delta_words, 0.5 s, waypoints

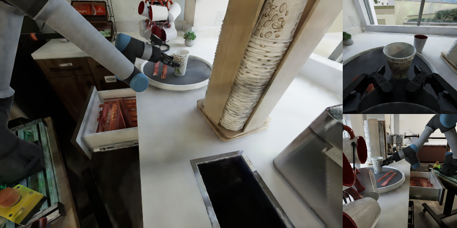R 28 305 741, 83 42 36, 40 0 -92, 85. Camera 403, 2 68 73, 100 -2 0

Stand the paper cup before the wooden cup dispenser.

R right 31 down 17 away 14 tipaway 0 close 1
